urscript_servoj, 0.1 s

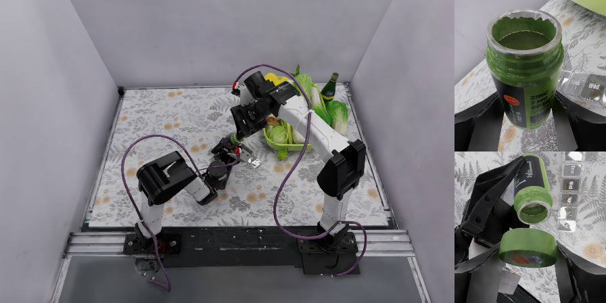R joints 34 108 110 -63 -15 6, 324 -27 212, 24 47 -85, 58 -77 -26, 49. L joints -53 113 34 80 -35 36, 354 31 107, 95 -30 2, -23 -78 -58, 49. Camera -197 11 943, 52 3 -85, 0 -100 -3
servoj([0.6003, 1.8767, 1.9164, -1.1066, -0.2600, 0.0992]) # right
rq_move(121) # right
servoj([-0.9229, 1.9735, 0.6002, 1.3925, -0.6072, 0.6314]) # left
rq_move(120) # left

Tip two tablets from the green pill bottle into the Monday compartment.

rq_move(235) # right
servoj([-0.9308, 1.9642, 0.6005, 1.4232, -0.5974, 0.6344]) # left
rq_move(238) # left
